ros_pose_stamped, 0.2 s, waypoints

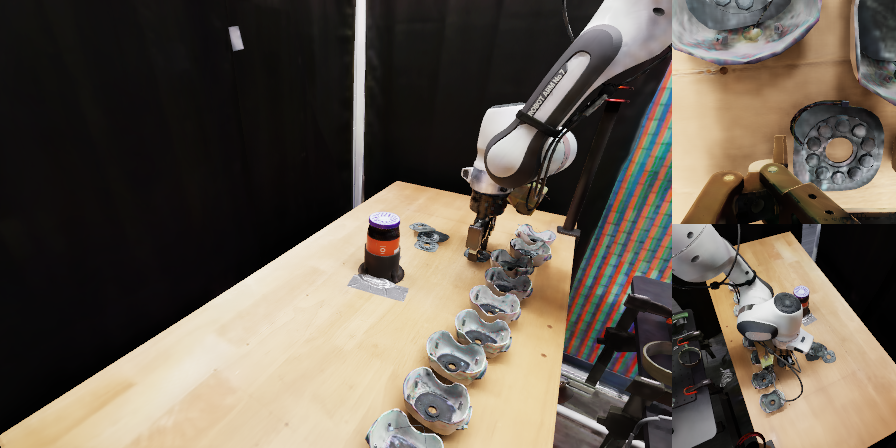R 510 -106 9, -3 0 -100, -1 100 0, 68. Camera 338 646 442, 57 -68 -46, -77 -64 0
pose: {position: {x: 0.5101, y: -0.1056, z: 0.0090}, orientation: {x: 0.007, y: -1.000, z: -0.002, w: 0.013}}
gripper: {position: 0.0679}

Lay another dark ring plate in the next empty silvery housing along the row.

pose: {position: {x: 0.5111, y: -0.1049, z: 0.0089}, orientation: {x: -0.002, y: -1.000, z: 0.001, w: 0.004}}
gripper: {position: 0.0674}
